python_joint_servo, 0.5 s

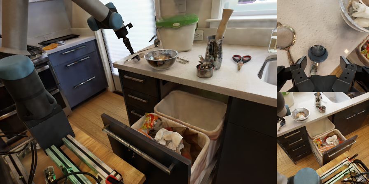R joints -185 -64 108 -146 -107 35, 618 6 81, 17 -31 -94, -68 -72 11, 70. Camera -103 -733 382, 60 62 -51, 65 -75 -13
arm.servo_j([-3.233, -1.120, 1.883, -2.541, -1.865, 0.617])
arm.gripper.move(0.070)

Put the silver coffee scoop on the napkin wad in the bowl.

arm.servo_j([-3.116, -1.130, 1.971, -2.670, -1.942, 0.930])
arm.gripper.move(0.071)
